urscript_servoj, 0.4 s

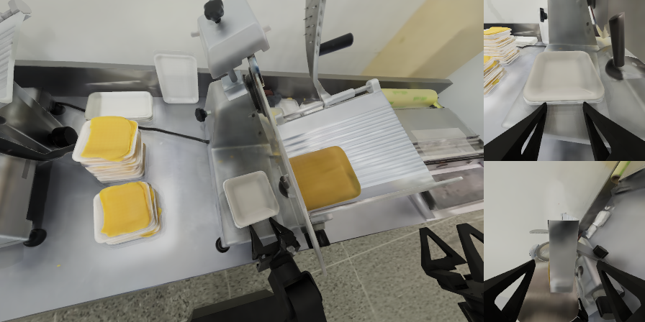R joints -8 12 -8 -135 -64 -48 31, 423 -288 304, 100 1 -2, -2 -46 -89, 99. L joints 27 4 -57 79 4 65 -40, 514 -15 103, 92 13 -37, 14 -99 -1, 57. Camera 470 137 580, 44 -25 -86, -20 -96 18
servoj([-0.1436, 0.2008, -0.1435, -2.3577, -1.1117, -0.8416, 0.5468]) # right
rq_move(2) # right
servoj([0.4737, 0.0705, -1.0003, 1.3766, 0.0696, 1.1310, -0.6952]) # left
rq_move(110) # left

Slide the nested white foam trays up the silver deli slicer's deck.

servoj([-0.1472, 0.1996, -0.1428, -2.3654, -1.1048, -0.8445, 0.5425]) # right
servoj([0.5504, 0.0398, -0.9538, 1.3251, 0.2163, 1.0465, -0.6188]) # left
rq_move(108) # left
